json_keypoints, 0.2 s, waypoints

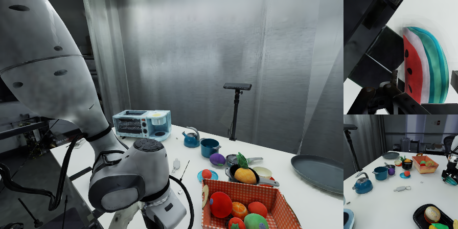R 318 -158 17, -1 0 -100, 77 64 0, 77. Camera 144 -400 515, 71 65 -29, 66 -75 -7
{"arm": {"points": [319.1, -158.1, 136.6, 281.0, -188.6, 16.8, 355.6, -127.1, 16.4]}}

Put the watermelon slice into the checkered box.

{"arm": {"points": [317.9, -157.5, 138.6, 296.0, -174.7, 18.5, 340.0, -139.2, 18.7]}}
